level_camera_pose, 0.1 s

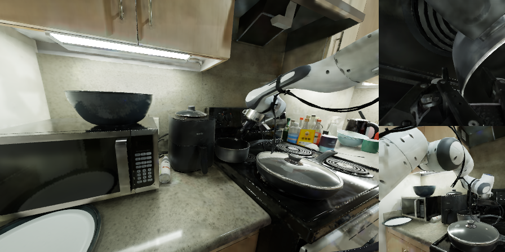R 305 248 722, -39 90 18, -65 -13 -75, 46. Camera 331, 1 21 98, 100 -3 0
R576562431461590518435487425046

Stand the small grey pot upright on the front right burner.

R577562432463591519435490425046
